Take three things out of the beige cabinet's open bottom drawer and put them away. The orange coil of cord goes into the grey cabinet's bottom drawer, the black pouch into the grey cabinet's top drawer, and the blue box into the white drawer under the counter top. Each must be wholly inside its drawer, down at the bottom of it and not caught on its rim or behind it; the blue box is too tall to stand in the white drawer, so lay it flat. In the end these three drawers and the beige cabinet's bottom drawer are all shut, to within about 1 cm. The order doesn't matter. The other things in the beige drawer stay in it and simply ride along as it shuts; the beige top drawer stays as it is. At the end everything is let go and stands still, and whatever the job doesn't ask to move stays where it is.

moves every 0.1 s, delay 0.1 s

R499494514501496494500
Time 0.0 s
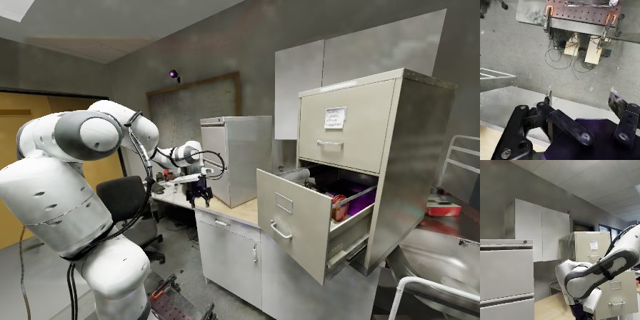C514 R444606425510594469407521531083e403503338

R499489528503493488500
R499487532503492487500
R497484540504492484500
R499482545504491483500
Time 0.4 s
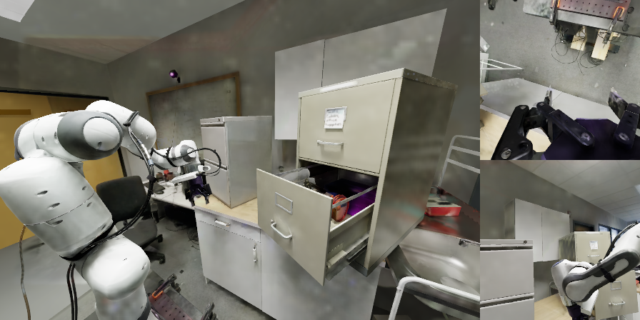C514 R443604432523593472408530525083e403503339

R500484541504493485500
R500484543504492484500
R501483546505491483500
R501485541504493485500
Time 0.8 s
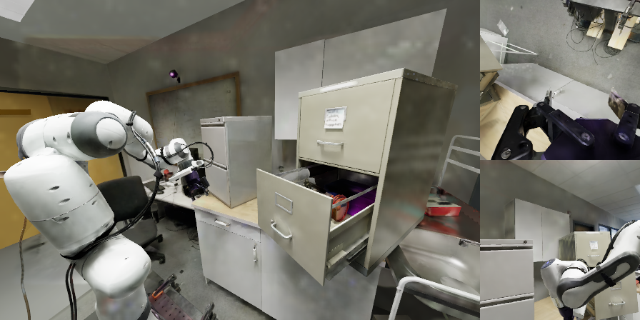C514 R443599441538590478411542518083e402503342

R499484544505492484500
R499482547505491483500
R499485541504493486500
R498484544505492485500
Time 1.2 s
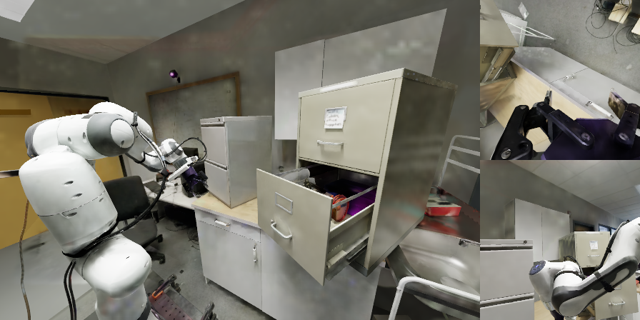C514 R443595452554583486418556511083e403503347

R500482546505491483500
R500484538504493486500
R499483539505492485500
R501480542505491482500
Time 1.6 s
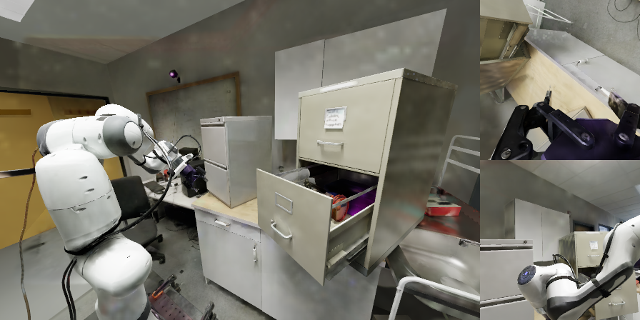C514 R442591463567574496426567506083e404504352

R501483533504494486500
R500483535505493485500
R501480539505491482500
R502476543506489479500
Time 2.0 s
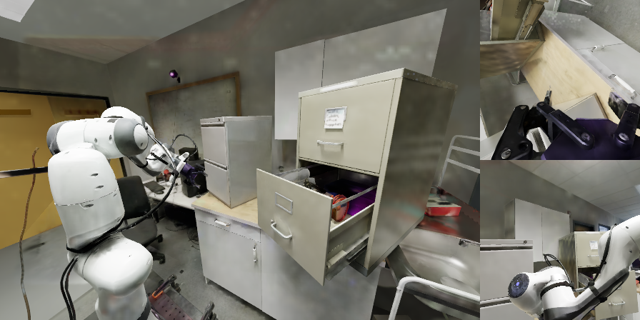C514 R443585474579560508440580502083e405505357

R501476545507489478500
R501476544507489478500
R502476543507488478500
R503476542508488478500
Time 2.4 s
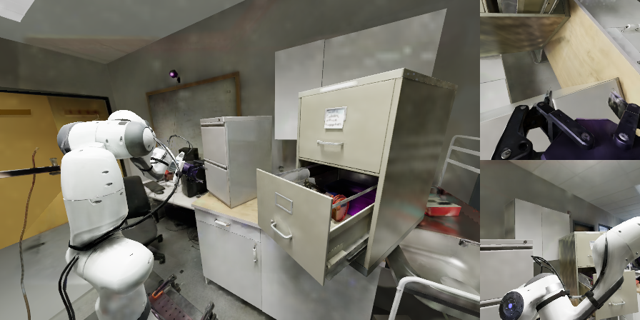C514 R444579487589540523459591500083e407507362

R504476541508488478500
R504476541508488478500
R504476540508487478500
R504476540508487478500
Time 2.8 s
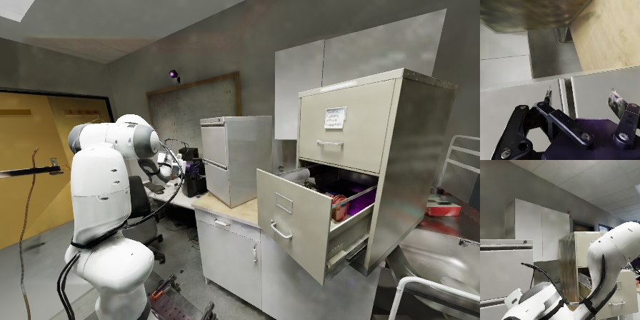C514 R445573497591520536478598502083e408508366

R504476540508487478500
R503477537508488480500
R502480533507489482500
R501482529506491485500
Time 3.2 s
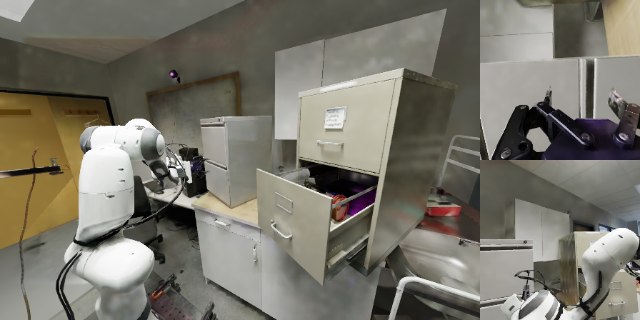C514 R446567507587497550500600506083e410511371

R500486521505494490500
R500488518505496492500
R499488516505496492500
R499488516505496492500
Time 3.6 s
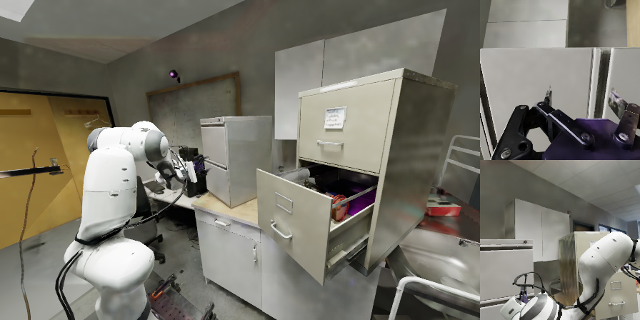C514 R447563513581485556511599510083e411512374

R500489515504496493500
R500490514504496494500
R500490514504496494500
R500490514504496494500
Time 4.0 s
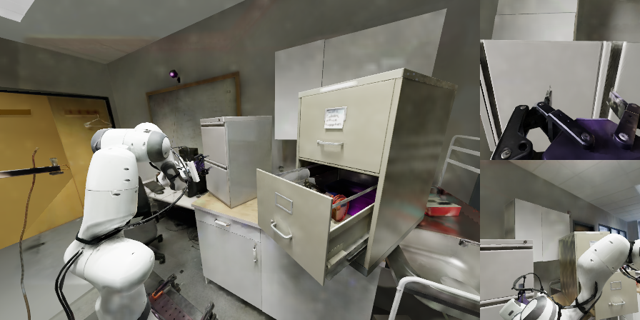C514 R447562516578480559516598512083e412513375

R500492512504497495500
R500493509504499497500
R500494507503499498500
R499494506503500499500
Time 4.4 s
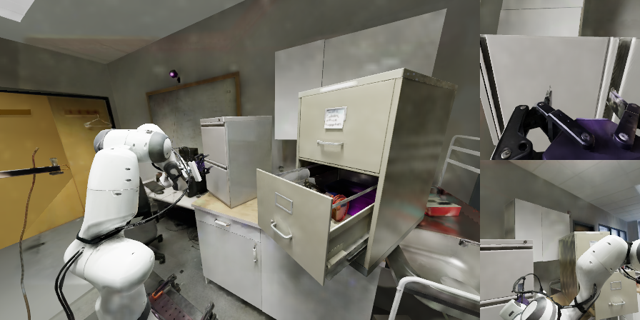C514 R447561518576476560520597514083e412514377

R499494505
R499495505
R499496504
R500498503
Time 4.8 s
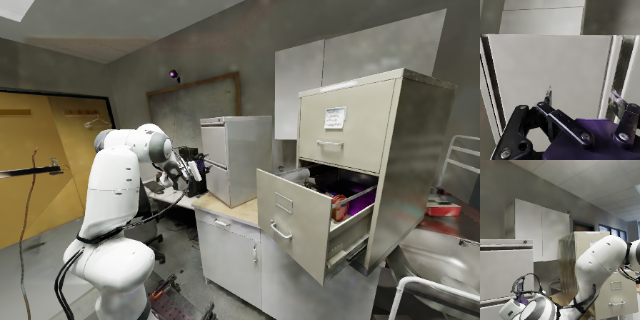C514 R447560519576475560521597515083e412514377

hold
hold
hold
hold
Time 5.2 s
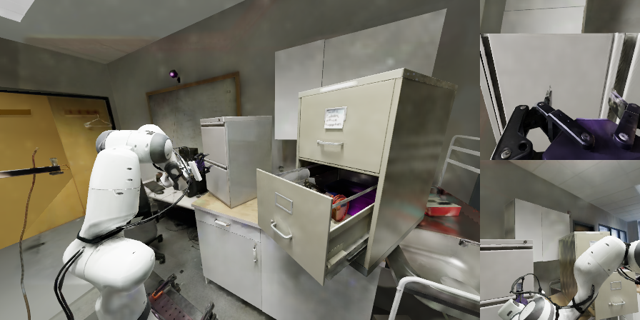C514 R447560519576474560521596516083e412515379

hold
R497514503
R495529507500502500500
R495531508
R504523514
R515510519
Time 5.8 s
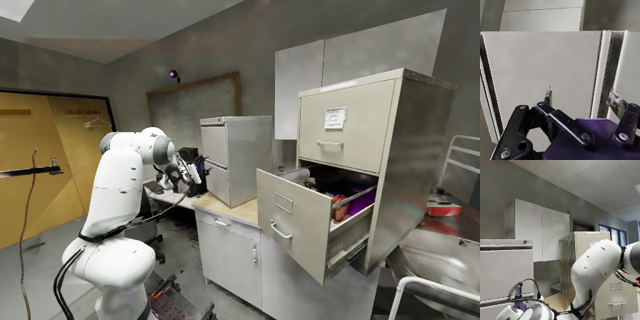C514 R446567521576474559521596516083e413517382

R525498522
R530494524
R527496522
R523499520
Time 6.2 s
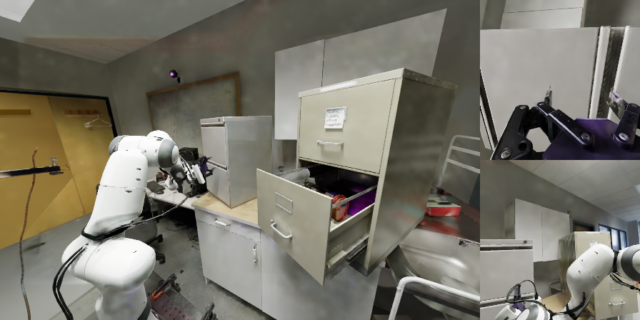C514 R453566526577472557522596518083e415521386

R518501517497499501500
R515502515497499501500
R512502513497499501500
R510502511497500501500
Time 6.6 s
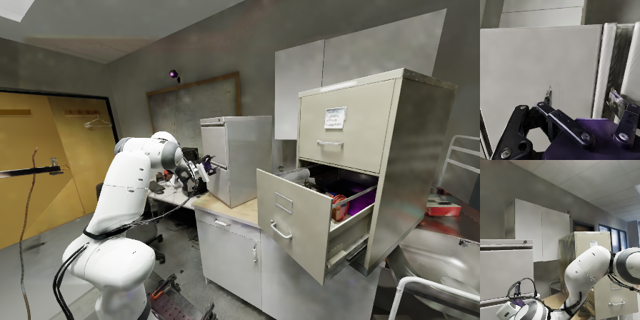C514 R457565529577472558522596518083e416522388

R508501509497500501500
R506500507497499501500
R505498506496499501500
R504496505496499501500
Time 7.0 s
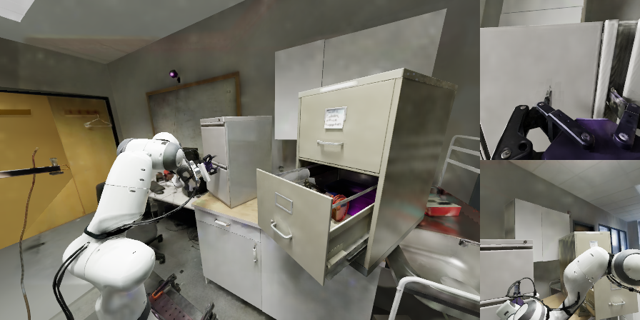C514 R458565531577472557521596519083e417523389

R504495504496500500500
R503494503496500500500
R503490502496500500500
R504487502497500500500
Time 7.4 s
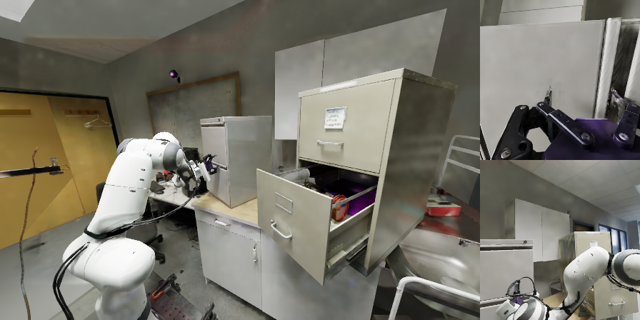C514 R458564531577472558522596518083e417523389

R503480501498500498500
R502473500500500496500
R500468498502500494500
R497462496504500491500
R491462491504500491500
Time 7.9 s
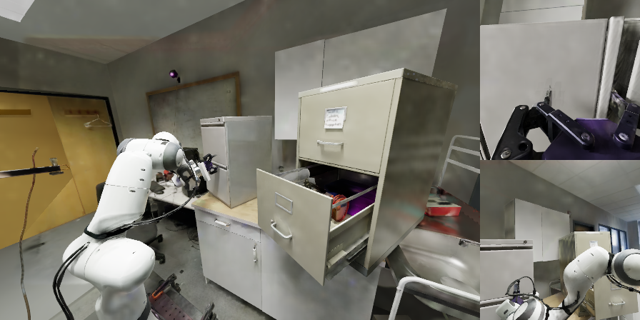C514 R458564532576471558522596518084e417523389

R484462486504500492500
R475462478504500493500
R466462471504500494500
R456462464504500495500
